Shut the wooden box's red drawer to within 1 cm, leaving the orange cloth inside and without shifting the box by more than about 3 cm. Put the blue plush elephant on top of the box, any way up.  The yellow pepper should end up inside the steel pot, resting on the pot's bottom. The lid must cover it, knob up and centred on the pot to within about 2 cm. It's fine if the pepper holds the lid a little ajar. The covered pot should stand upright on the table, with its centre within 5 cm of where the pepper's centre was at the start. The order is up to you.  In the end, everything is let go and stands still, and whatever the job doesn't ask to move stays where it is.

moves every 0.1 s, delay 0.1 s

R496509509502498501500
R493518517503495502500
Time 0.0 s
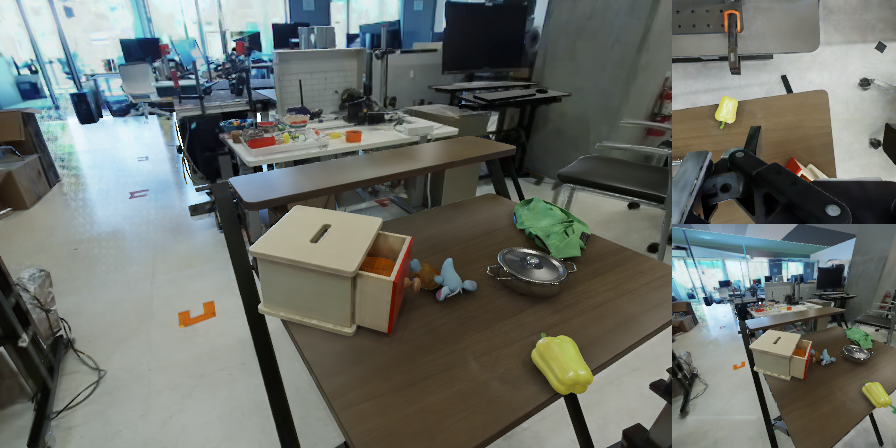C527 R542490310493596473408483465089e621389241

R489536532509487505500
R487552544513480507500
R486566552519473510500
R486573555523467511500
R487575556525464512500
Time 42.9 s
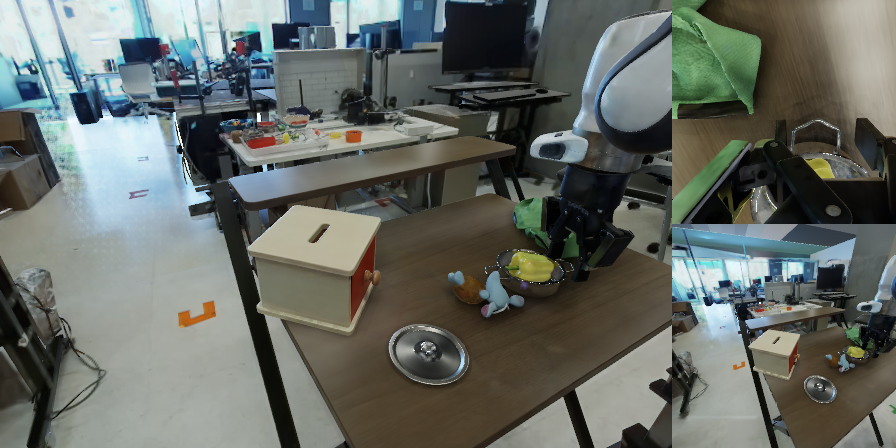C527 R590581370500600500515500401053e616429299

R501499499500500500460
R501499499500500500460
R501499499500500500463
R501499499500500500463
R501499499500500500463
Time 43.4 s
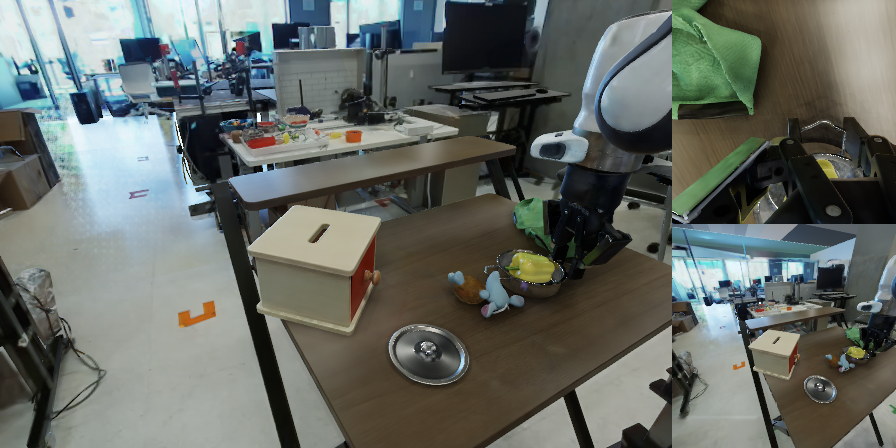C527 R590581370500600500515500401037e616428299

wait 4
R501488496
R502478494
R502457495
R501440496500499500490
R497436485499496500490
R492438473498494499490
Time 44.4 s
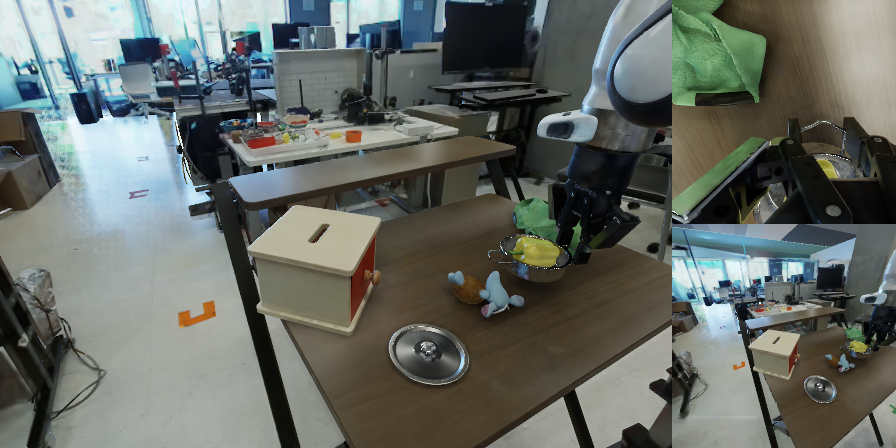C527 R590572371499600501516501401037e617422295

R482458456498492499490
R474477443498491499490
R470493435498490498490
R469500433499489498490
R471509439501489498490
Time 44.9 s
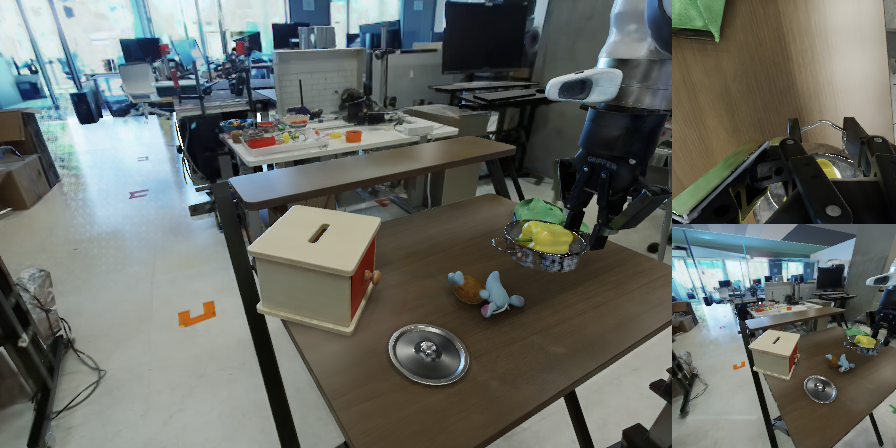C527 R581560355498600498527499404037e617410285

R474515445502490498490
R483531464503494498490
R491545480503496499490
R498547496502499499490
R500547505
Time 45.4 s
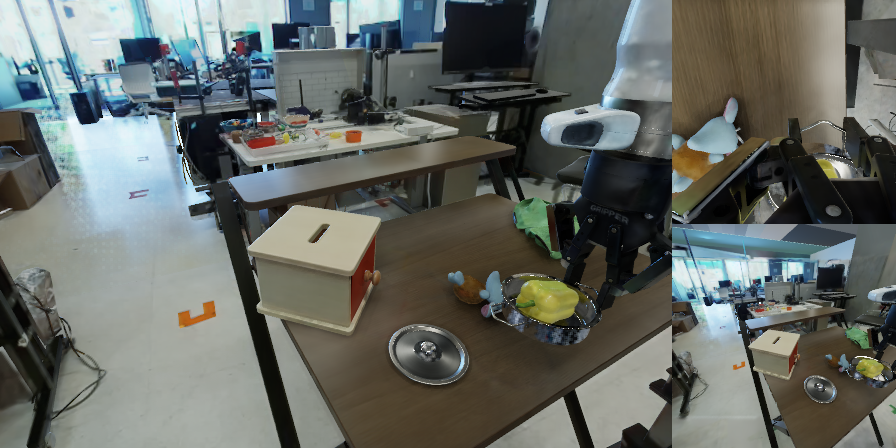C527 R573568336499600498538499407037e611410283

R501538508
R499530509503501498490
R496519510503501498490
R494512511503500498490
R494507512
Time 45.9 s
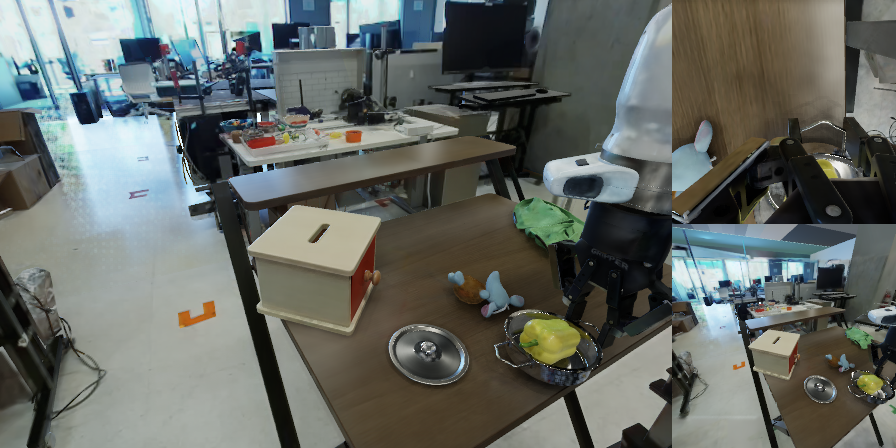C527 R575580333499600497538498408037e608417289

R495505513
R496505512
R496505511
R496505509
R497505506
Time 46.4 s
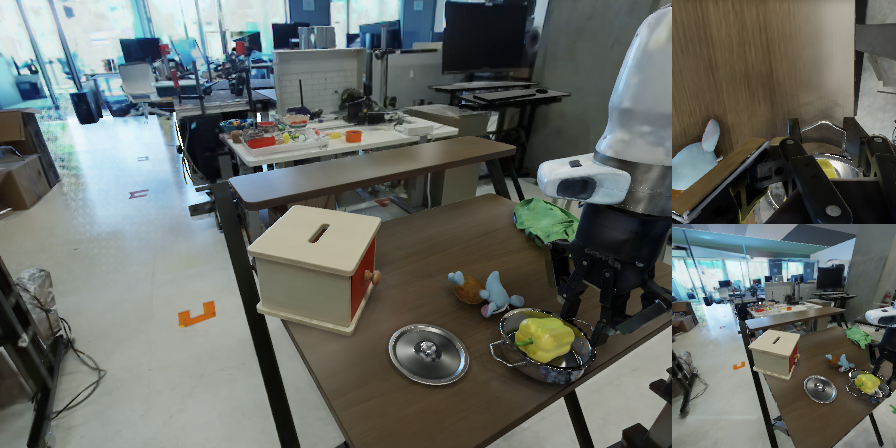C527 R574580335500600499539499408037e608417289

R498504503
R500502501
hold
hold
R501498500
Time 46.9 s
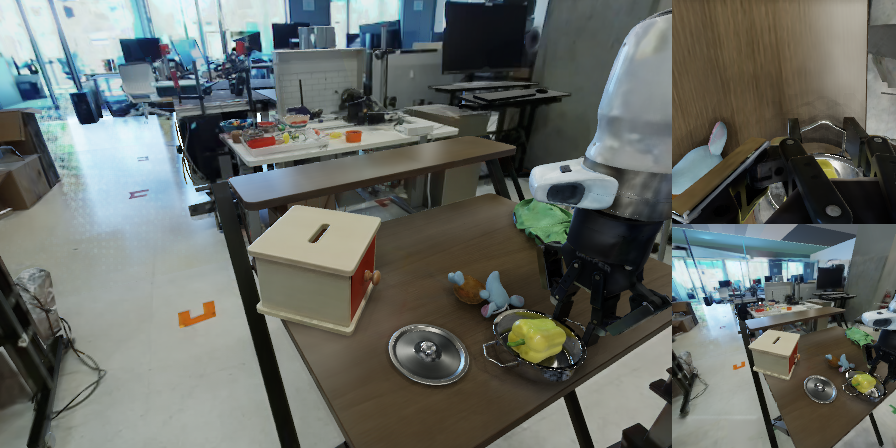C527 R573581337500600500538500407037e606419290

R500498499
R500498499
R500498499
R500498499
R500498499
R500498499
R501498499
R501498499
R501498499
R501498499
R501498499
R501498499
R501499499
R501499498
R501500498
R501500498
R501500498
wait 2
R500499500500500500521
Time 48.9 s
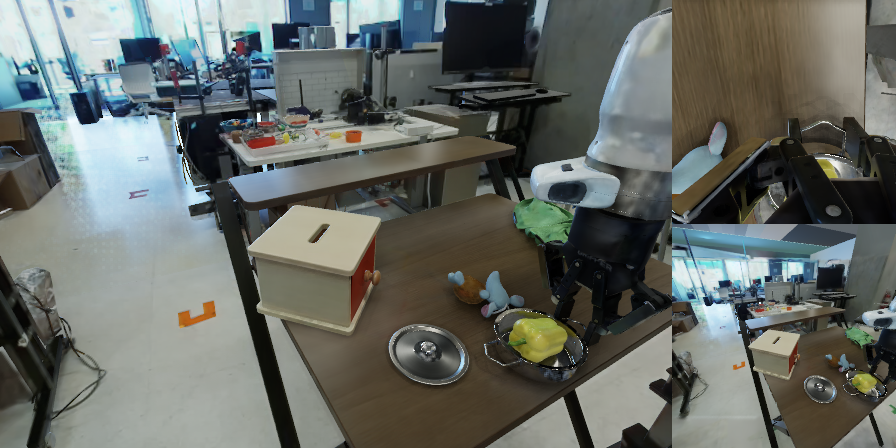C527 R574581336501600500538500407037e606419290

R499500500500500501521
R499500500500500501521
R500500500500500500514
hold
hold
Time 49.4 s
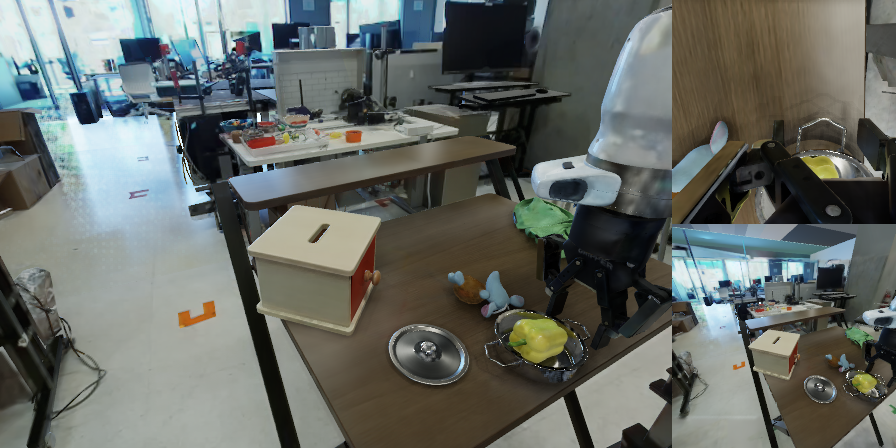C527 R574580336500600500537500407058e607418289

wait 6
R501491498
R503481496
R496465496
R488452496
R464454494499490500500
R444461493498481499500
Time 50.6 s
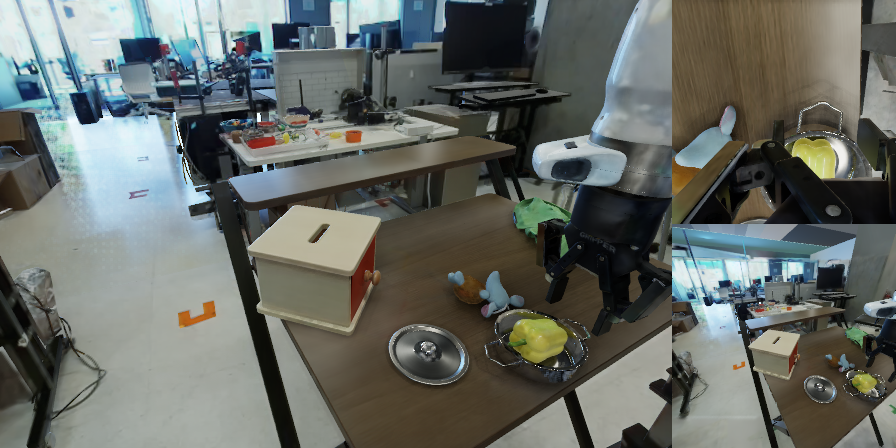C527 R570571337500600502540502408058e607414285

R430472491498465499500
R424482495498452498500
R425489499499450498500
R428493504499451499500
R441499507498464499500
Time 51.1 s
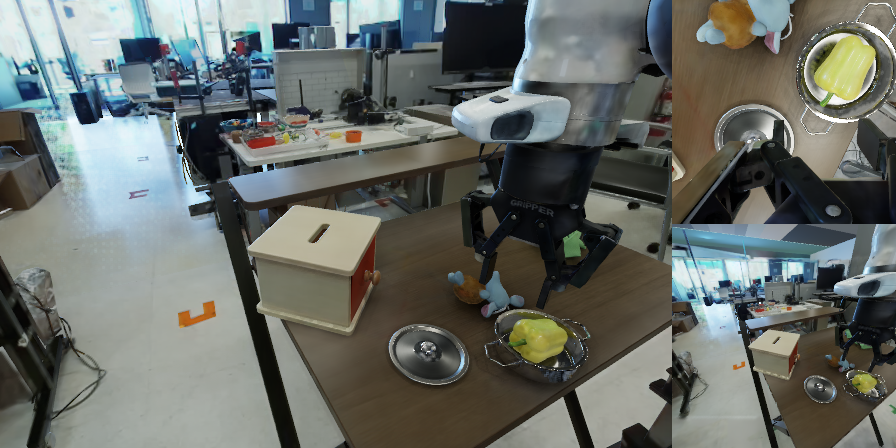C527 R546561332500600502577501437058e605410280

R453503508498475499500
R465506509498486499500
R472506508498492499500
R481506507498496499500
R487506506498498499500
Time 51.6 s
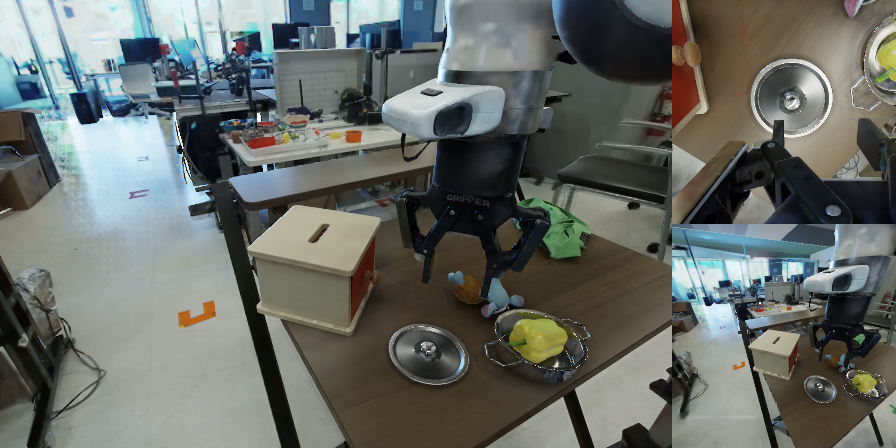C527 R531559332499600501591501459058e601414282

R492505506
R495505505
R495505504
R495505504
R495504503
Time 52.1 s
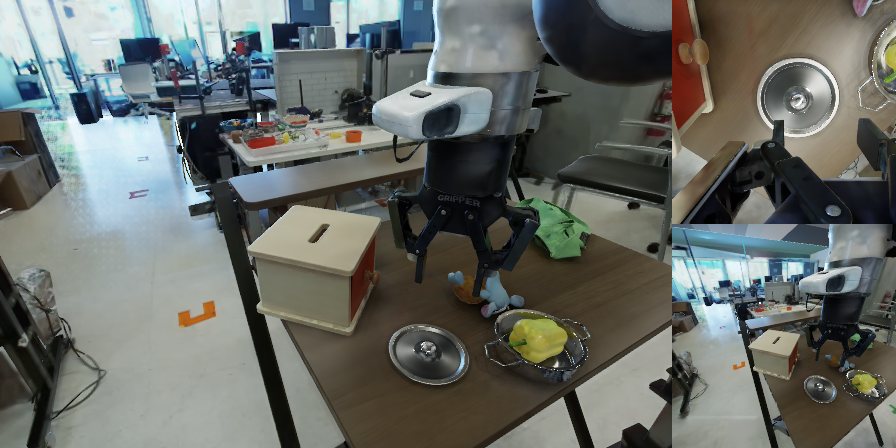C527 R530560333500600501592500460058e600415283

R496504502
R497502501
hold
hold
hold
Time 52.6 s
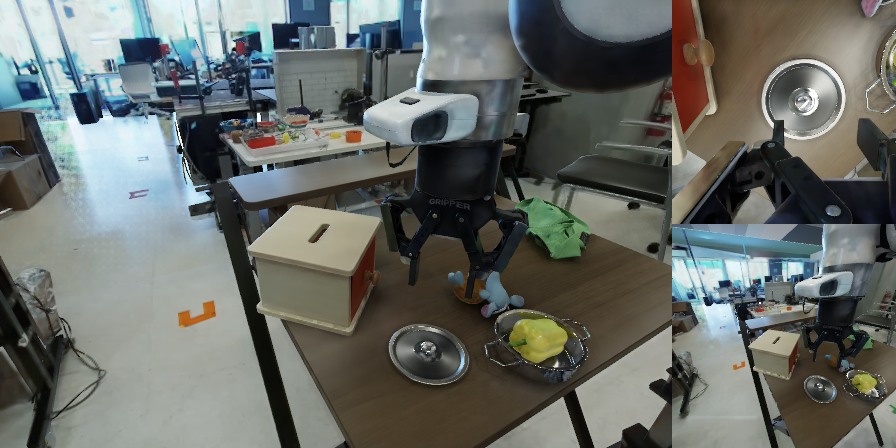C527 R528561334500600500592500461058e599417285

R501498499
R502499499
R502499499
R502499499
R502499499
R502499499
R502499499
R502499499
R502499499
R501499499
R501499499
R501499498
R501499498
R498508499500500500492
R495517500500500500492
R493532499500500500494
R491547499
R489554501
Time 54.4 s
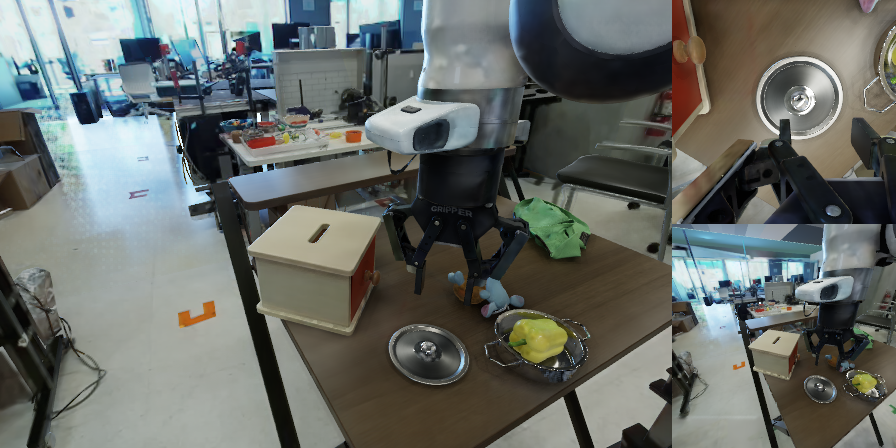C527 R529565332501600498592498461050e598419286

R487556504
R487547507503501502500
R487538509503501502500
R489530510504501501500
R491525509504501501500
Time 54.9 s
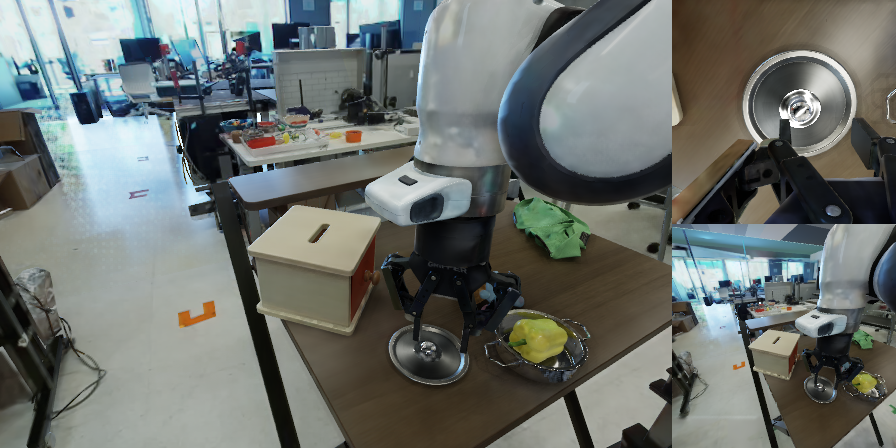C527 R529578330501600496592497462050e594427290

R492519508504501501500
R491515508504501501500
R491511508504501501500
R491510509504502501500
R491509509504502501500
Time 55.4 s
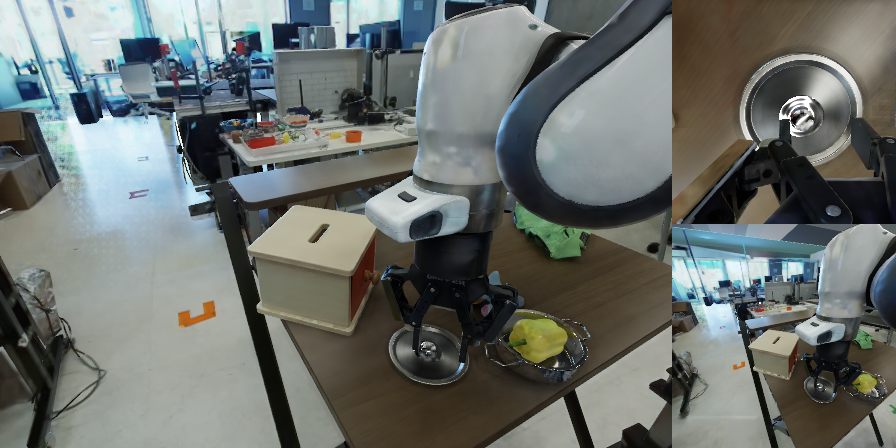C527 R529582330501600496593497462050e593430291

R491509508504502501500
R492509506503501501500
R494507504
R497505503
R499501502
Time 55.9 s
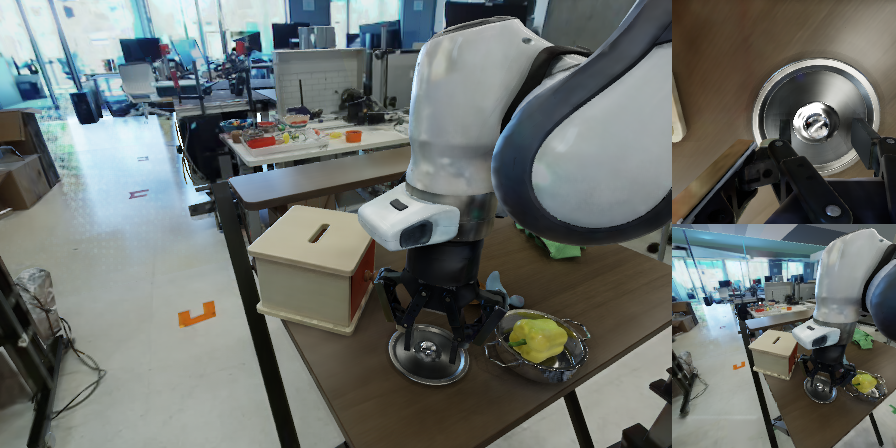C527 R527584331500600499592499461050e591432291

hold
R501498500
R502498499
R502499499
R502499499
R502499499
R502499499
R502499499
R502499499
R502499499
R502499499
R502499499
R502499499
R501499498
R501499498
R500498498
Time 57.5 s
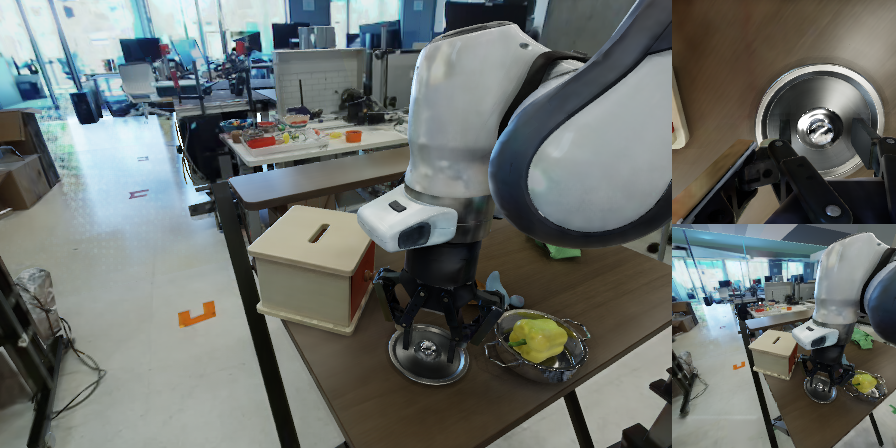C527 R527584332500600500592500461050e591432292

R500498498
R500498498500500500460
R500498498500500500460
R500499498500500500460
R500500499500500500464
R500501499500500500474
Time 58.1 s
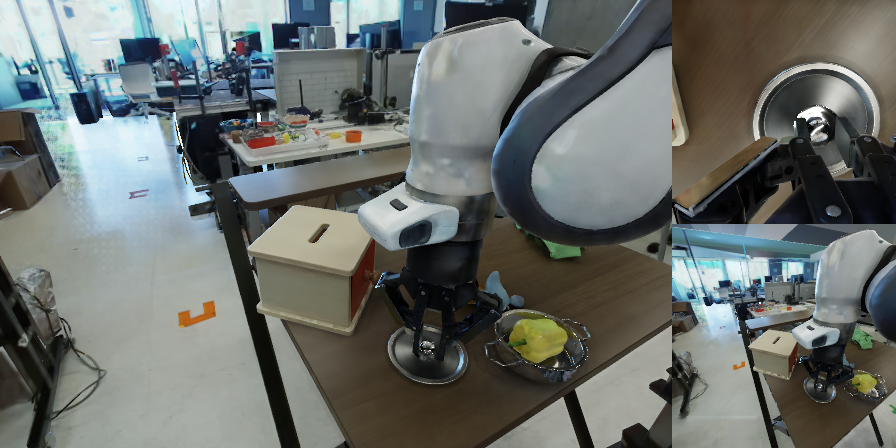C527 R527584332500600500592500461018e592431291

R500501500500500500482
R500501500500500500482
R500501500500500500482
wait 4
R502491498
R503481496
R505461496
R507442498499500501490
R528443499498500503490
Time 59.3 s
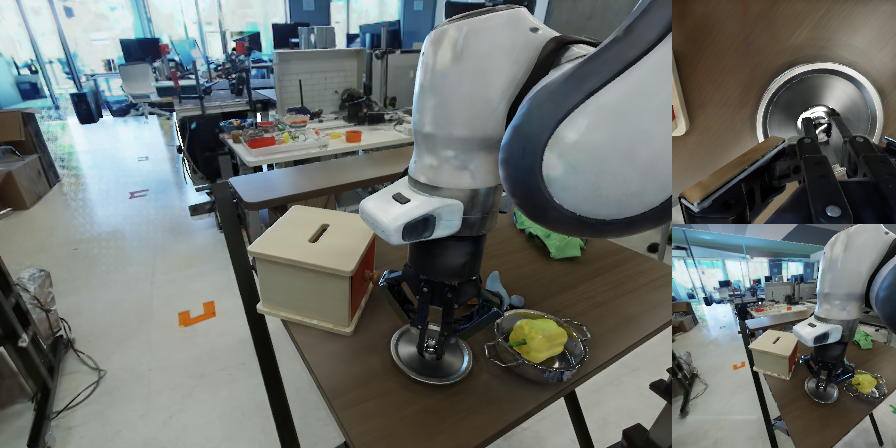C527 R527580331499600500592501461018e594429290

R550451499497500504490
R572469498495500506490
R581482497495500508490
R570494497496500507490
R556500496497499506490
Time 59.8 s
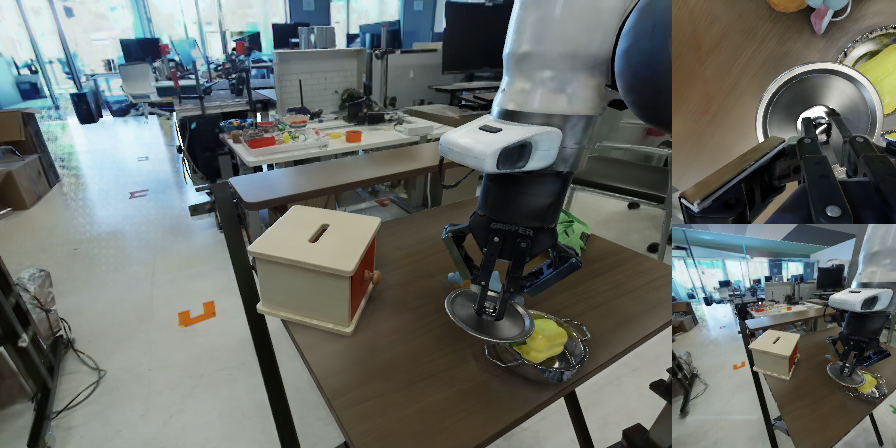C527 R550568332493600496592505460018e610416289

R529503496499499504490
R509504497500499503490
R497505498
R495507500
R496506503
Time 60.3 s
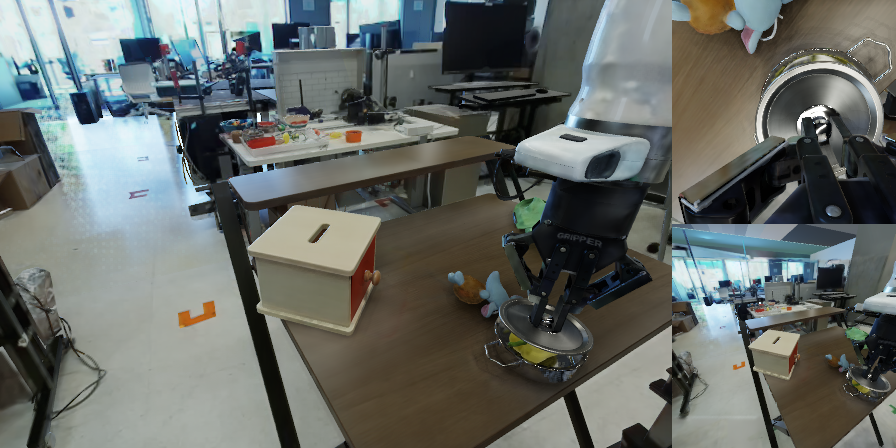C527 R559571330491599494591506460018e617415290

R496505505
R496503507
R496502507
R496501508
R496501508
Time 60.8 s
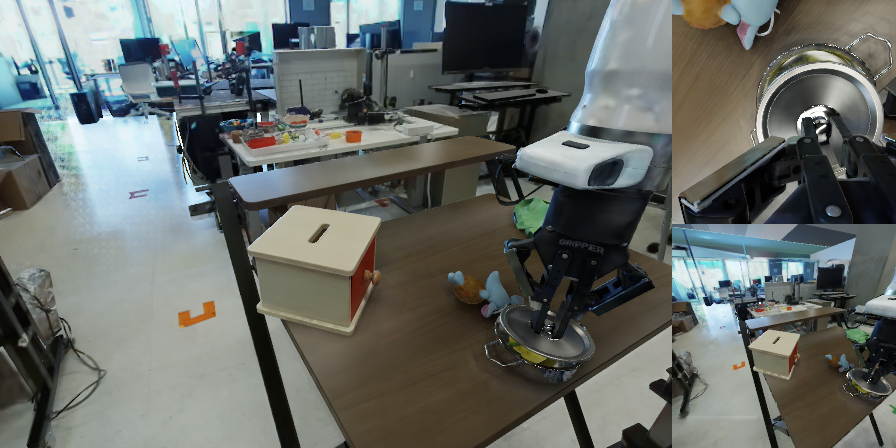C527 R559572329491599494591506460018e617415290

R496501507
R496501506
R496501505
R497501504
R498501502
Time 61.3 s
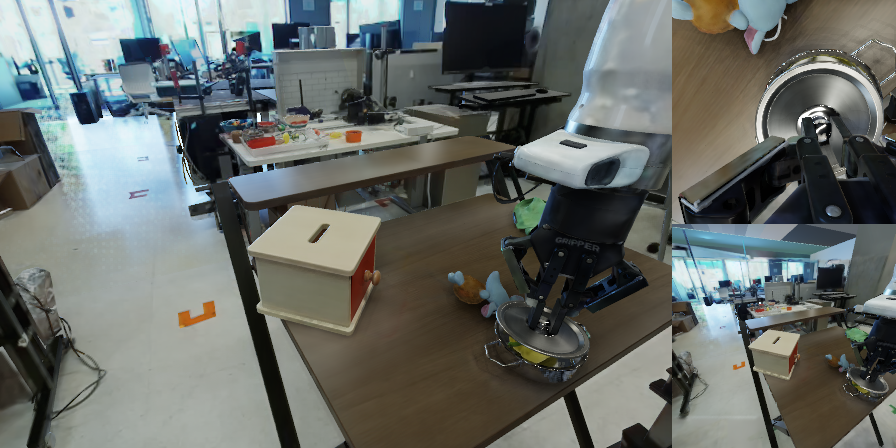C527 R558572330490599496592508461018e616415290

hold
hold
hold
hold
hold
R501500499499500500540
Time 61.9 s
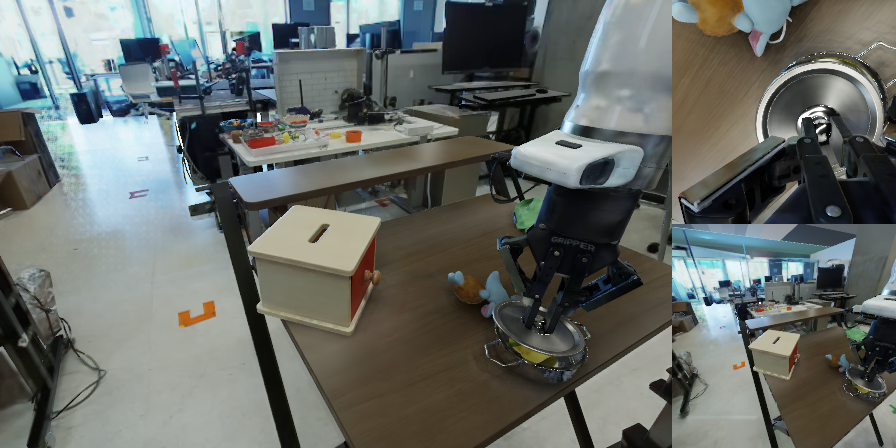C527 R557572331490599496592508461018e616416290

R501500499499500500540
R501500499499500500540
R501500499499500500535
R501499499500500500525
R501499499500500500516
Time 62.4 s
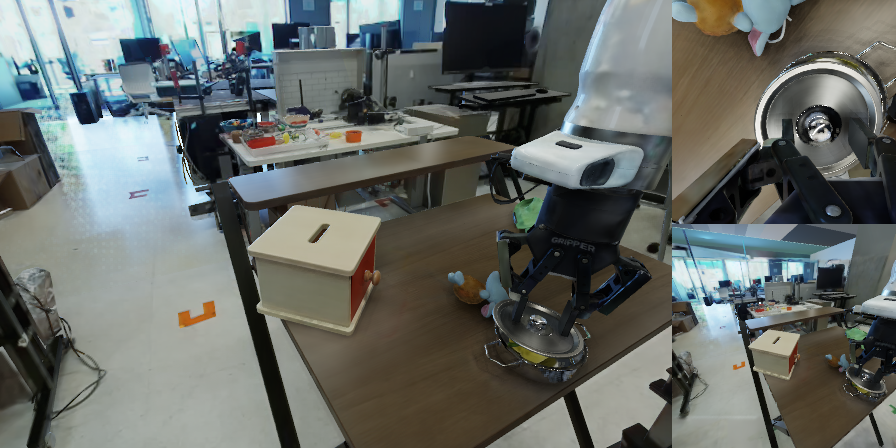C527 R557572331489599495592508461051e616416290

R501499499500500500506
hold
hold
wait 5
R503492497
R505484495
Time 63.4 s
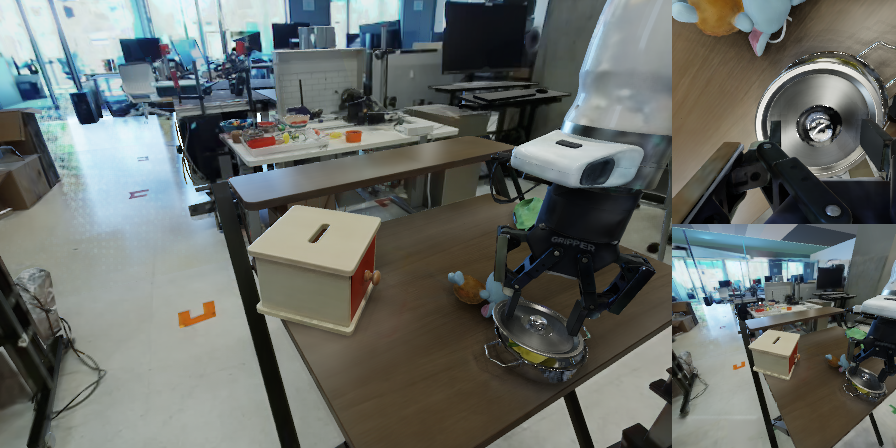C527 R557572331489599495592508461062e616416290

R507471499499510499500
R509460504499521497500
R507460512499538496500
R504464516499551495500
R500472518498560494500
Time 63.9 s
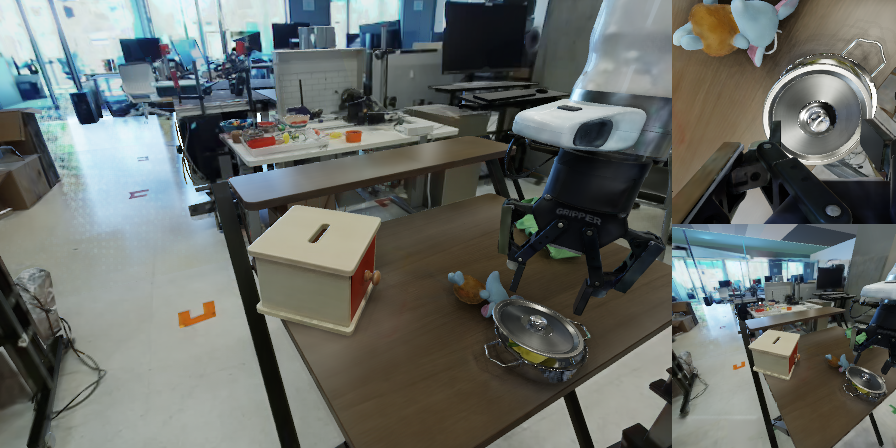C527 R558564334488599496580507441062e618411286

R498480519498563494500
R495485522498565494500
R493488525498565494500
R493490527498566495500
R492491529498566495500
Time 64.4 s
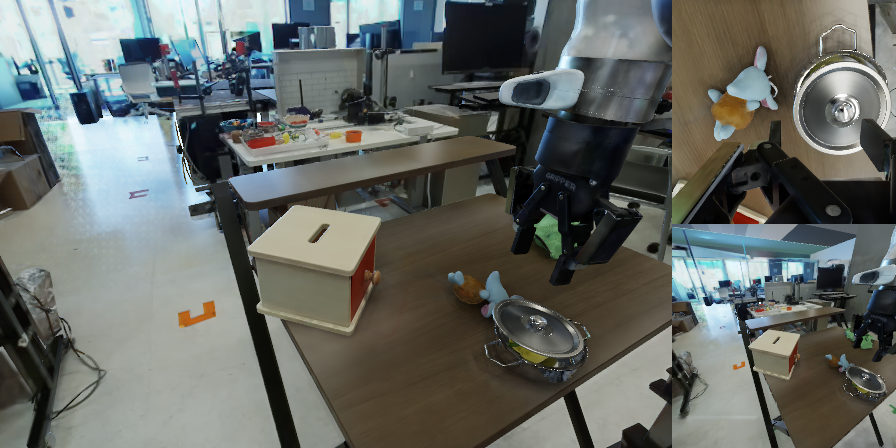C527 R558558341494600500507500400062e611408280

R492493530498563495500
R491494530498560496500
R490497529498549496500
R490500527499540497500
R492502521499526498500
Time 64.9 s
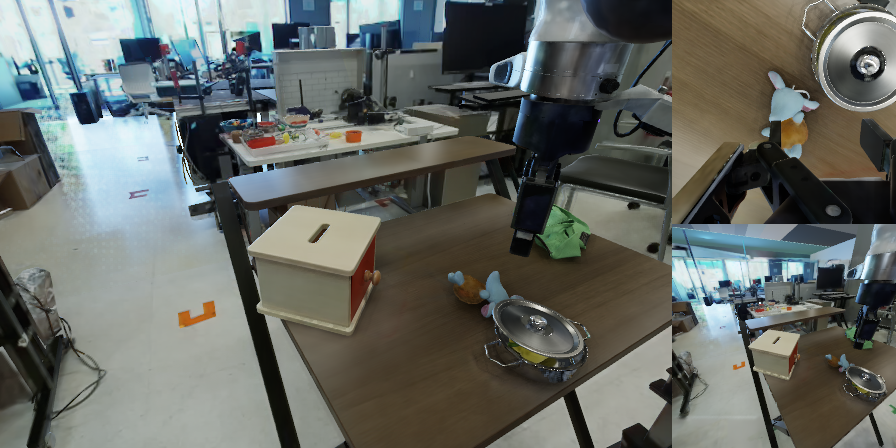C527 R556555350498600500443499418062e604409279

R494503514500515498500
R495503509500508498500
R496502506500505499500
R496501505500504499500
R496501505500504499500
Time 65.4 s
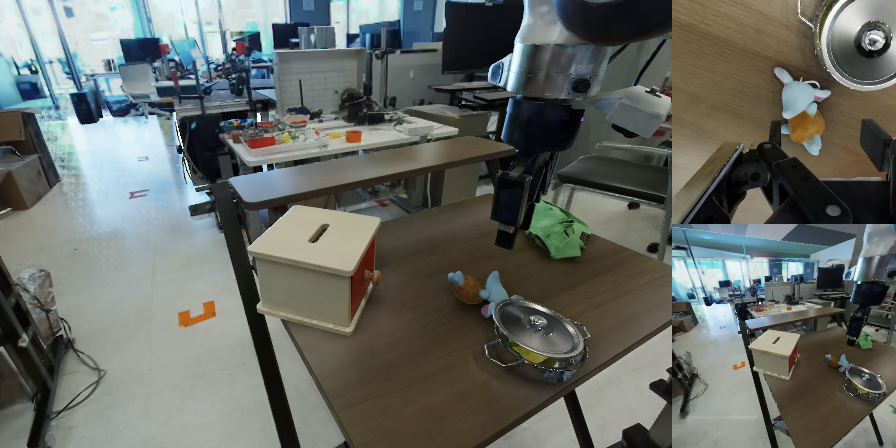C527 R556555352499600500434499425062e602411280

R496501504500503499500
R497501502
R498501501
hold
hold
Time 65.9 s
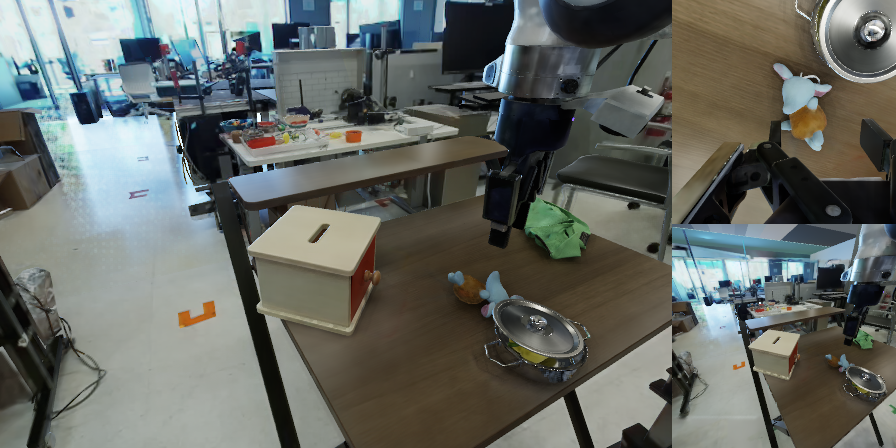C527 R554556353500600500432500426062e601412280

hold
hold
hold
hold
R496509504500500500527
R491519509500501500527
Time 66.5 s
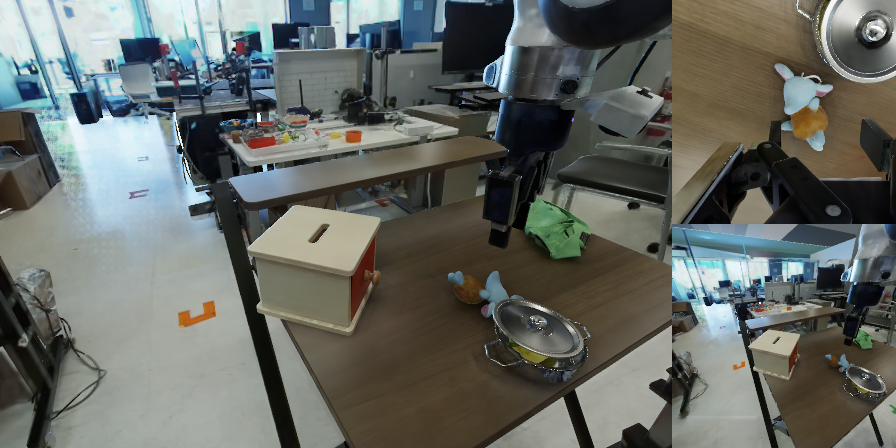C527 R555556354500600500432500427064e600412280

R486535514500502500524
R482548517500502500514
R483557515500502500505
R485561514
R489554512
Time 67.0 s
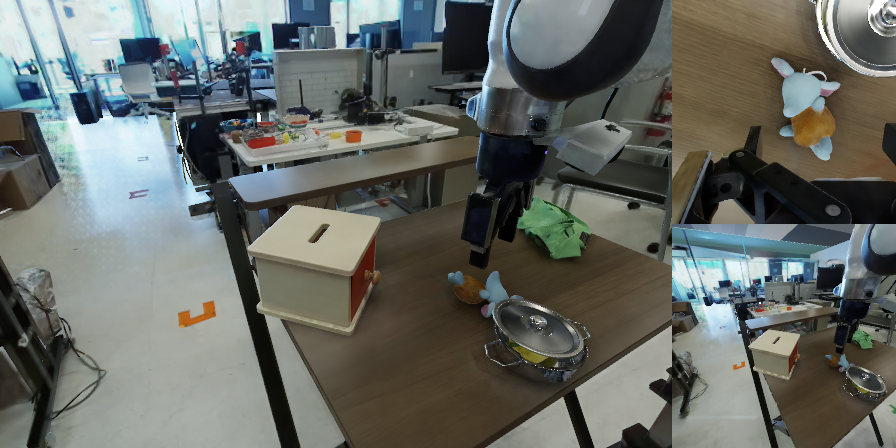C527 R552568356501600498431499428089e596421286

R491545511503500502500
R494534508503500502500
R496527505503500502500
R497517504503500502500
R496509504503500502500
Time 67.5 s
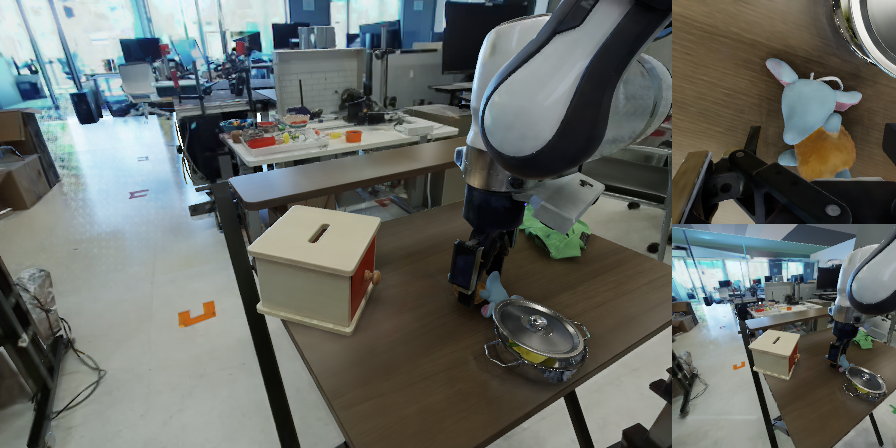C527 R551583356502600497431499428089e592432292

R496504505503500502500
R496501505503500502500
R496501505503500502500
R497501504503500502500
R498501503
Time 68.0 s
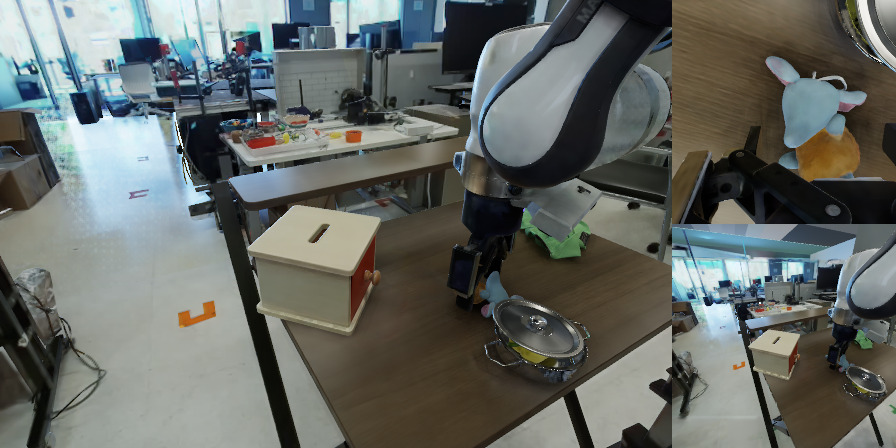C527 R550584357501600498431500428089e592433292

R499502501
hold
hold
hold
R501499498
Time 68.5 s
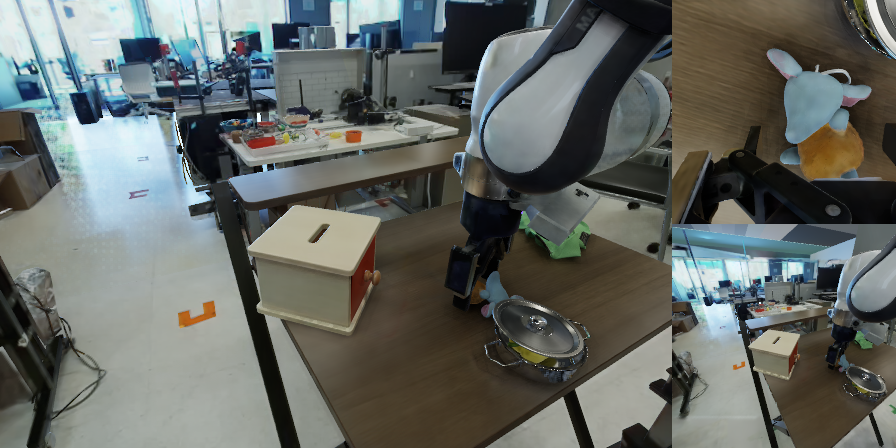C527 R550585358500600500431500428089e592434292

R501499498
R501499498
R501499498
R500498498
R500498499
R500498499
R500498499
R500498499
R500498499
R500498499
R501498500
R501498500
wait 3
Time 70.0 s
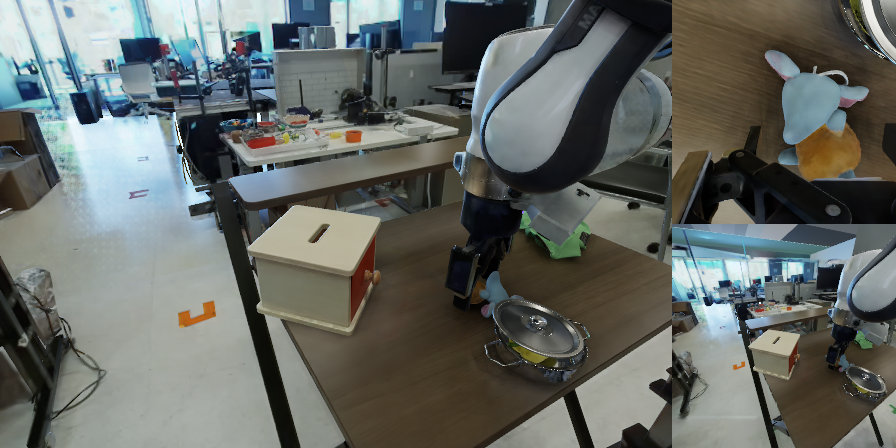C527 R550584358500600500431500428089e592433292

hold
hold
R501500500500500500460
R500500500500500500460
R500500500500500500460
R500500500500500500460
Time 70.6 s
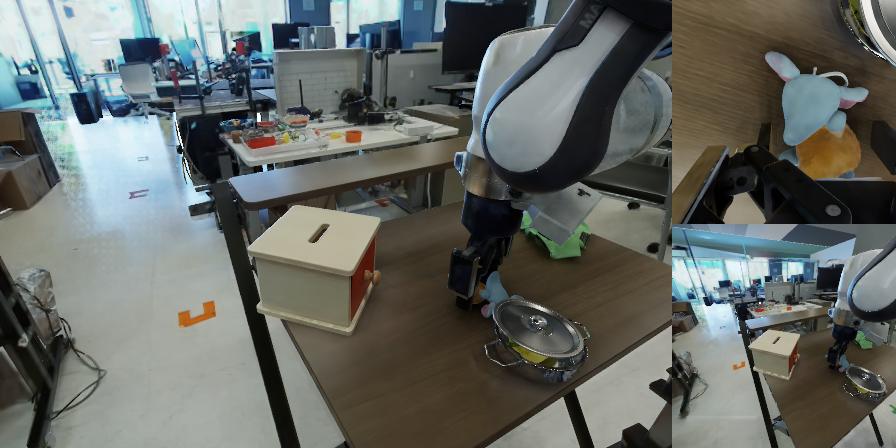C527 R550584357500600500431500428070e592433292

R500500500500500500460
R500500500500500500460
R500500500500500500460
R500500500500500500464
R500500500500500500468
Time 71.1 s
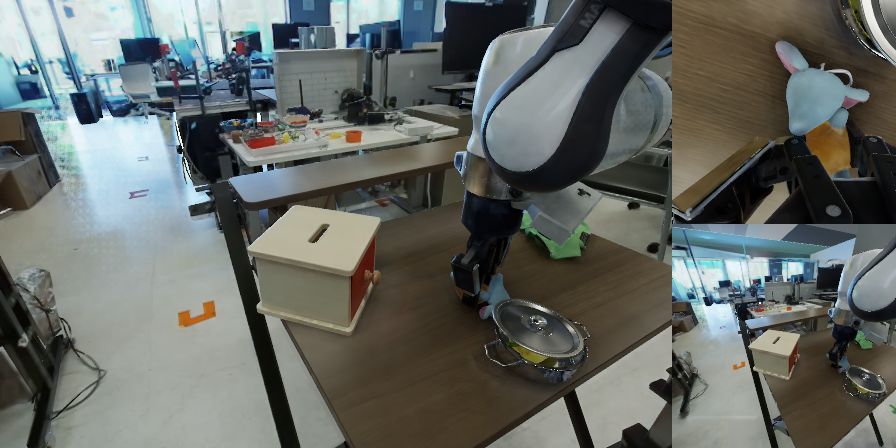C527 R550584358500600500431500428032e592433292

R500500500500500500468
R500500500500500500468
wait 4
R502490498
R503480497
R503458497
R503440497
R502423495
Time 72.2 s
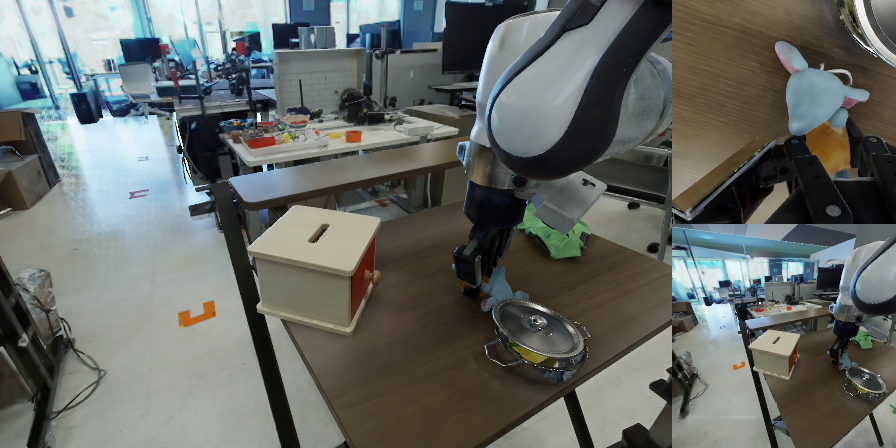C527 R550579358499600501431500428032e593429290

R502413493
R487417493497500498490
R472425493497500498490
R448450497
R429473502
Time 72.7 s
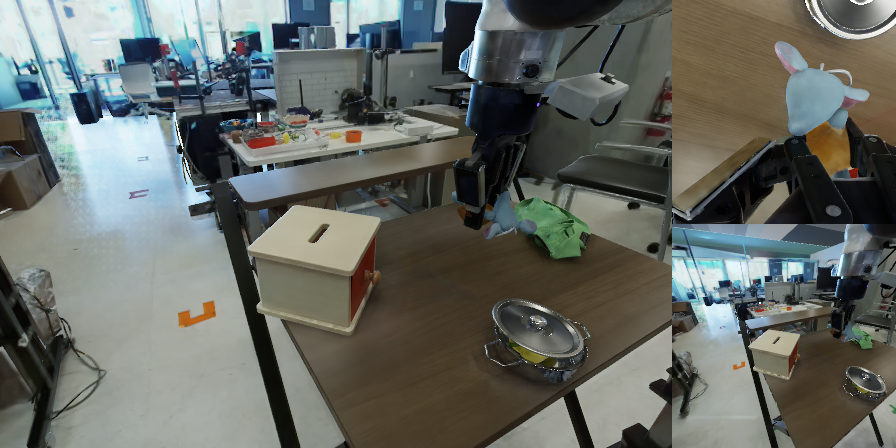C527 R545550358498600501430499428032e598414281

R416493508
R411505513499499497490
R409513518499499497490
R408515522499500497490
R413522523499500497490
